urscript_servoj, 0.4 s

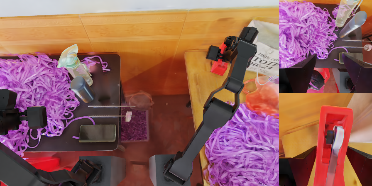R joints -31 140 125 -49 -6 -11, 507 -448 59, 44 -14 -89, -31 -95 0, 56. L joints 54 76 90 -87 21 49, 194 328 259, 44 0 -90, 3 -100 1, 56. Camera 42 -37 815, 36 0 -93, -2 -100 -1
servoj([-0.5400, 2.4434, 2.1832, -0.8473, -0.1031, -0.2000]) # right
rq_move(88) # right
servoj([0.9479, 1.3338, 1.5628, -1.5208, 0.3710, 0.8624]) # left
rq_move(88) # left

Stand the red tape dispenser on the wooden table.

servoj([-0.5356, 2.4416, 2.1854, -0.8467, -0.1033, -0.2002]) # right
rq_move(129) # right
rq_move(87) # left
